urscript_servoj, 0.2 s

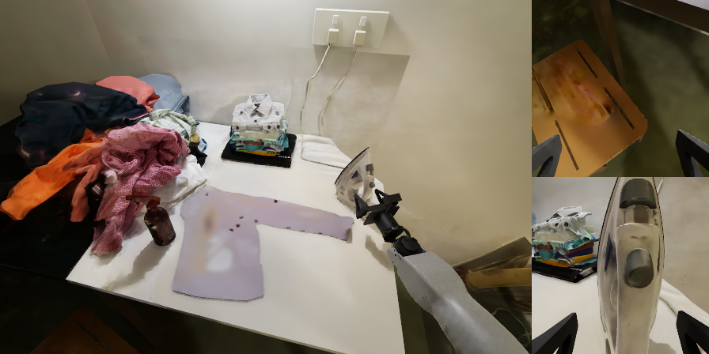R joints 16 -23 -17 88 -27 16 4, 543 -565 120, 97 -23 10, -23 -97 0, 74. L joints -33 8 2 -117 0 34 0, 403 269 15, 78 4 -63, -5 -99 -13, 89. Torso joints -241. Base. Head -29 43. Camera 176 26 759, 64 -36 -68, -48 -88 0
servoj([0.2745, -0.3947, -0.3028, 1.5299, -0.4659, 0.2869, 0.0725]) # right
rq_move(44) # right
servoj([-0.5689, 0.1383, 0.0279, -2.0478, -0.0009, 0.5918, -0.0010]) # left
rq_move(2) # left
set_torso([-0.241])
set_base([0.000, 0.000, 0.0000])
set_head([-0.5044, 0.7486])

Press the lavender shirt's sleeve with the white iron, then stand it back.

servoj([0.3254, -0.3841, -0.3167, 1.5743, -0.4712, 0.2814, 0.0687]) # right
rq_move(28) # right
set_base([0.000, 0.000, -0.0003])
set_head([-0.5031, 0.7485])
